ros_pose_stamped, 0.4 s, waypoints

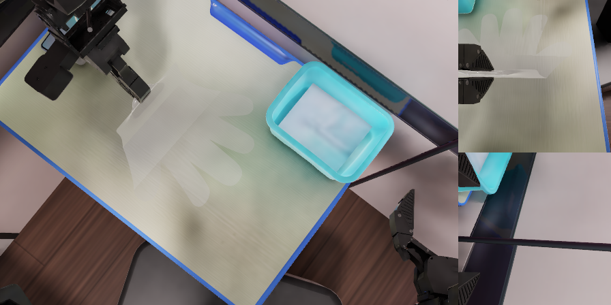R 372 -241 157, 95 12 -27, 14 -99 3, 108. L 388 288 101, -13 -34 -93, 33 87 -37, 8. Camera 189 60 939, 17 5 -98, 30 -95 0
right_pose: {position: {x: 0.3725, y: -0.2413, z: 0.1566}, orientation: {x: -0.795, y: -0.062, z: -0.603, w: 0.031}}
right_gripper: {position: 0.1078}
left_pose: {position: {x: 0.3875, y: 0.2878, z: 0.1007}, orientation: {x: -0.178, y: -0.966, z: 0.184, w: 0.034}}
left_gripper: {position: 0.0085}

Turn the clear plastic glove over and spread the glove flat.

left_pose: {position: {x: 0.4112, y: 0.3290, z: 0.0749}, orientation: {x: -0.177, y: -0.967, z: 0.181, w: 0.032}}
left_gripper: {position: 0.0000}
